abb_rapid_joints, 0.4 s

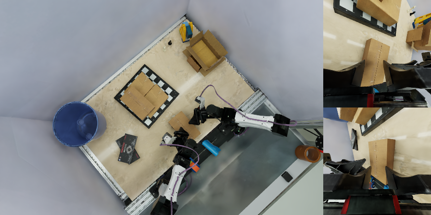R joints 34 53 21 -5 -13 55, 192 -95 104, 51 61 -60, -3 -69 -72, 47. L joints -69 78 41 -15 -38 -82, 193 18 102, 74 -23 -63, 21 -82 54, 58. Camera 276 84 1353, 8 -7 -99, -66 -75 0
T_ROB_R: MoveAbsJ [33.6,53.4,21.2,-5.3,-12.9,55.0], vmax, fine, tool0;
T_ROB_R: g_MoveTo 47.4;
T_ROB_L: MoveAbsJ [-68.5,78.2,40.9,-14.7,-37.6,-82.4], vmax, fine, tool0;
T_ROB_L: g_MoveTo 57.6;

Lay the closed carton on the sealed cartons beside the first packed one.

T_ROB_R: MoveAbsJ [36.7,62.9,13.7,14.7,-8.2,59.1], vmax, fine, tool0;
T_ROB_R: g_MoveTo 48.3;
T_ROB_L: MoveAbsJ [-69.2,86.2,38.0,-4.0,-38.0,-85.4], vmax, fine, tool0;
T_ROB_L: g_MoveTo 58.3;
